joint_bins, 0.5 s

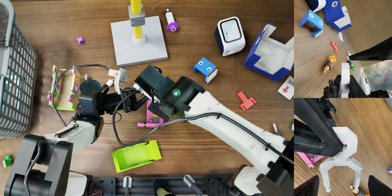R joints 48 95 78 -60 12 -10, 263 -18 159, 31 2 -95, 79 -56 24, 58. L joints -13 90 23 48 59 -46, 282 33 158, 28 -95 -15, -42 -26 87, 8. Camera 44 41 903, 29 0 -96, -2 -100 0

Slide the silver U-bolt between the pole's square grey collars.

132 124 147 104 128 133 143 128 128 128 129 128 128 0
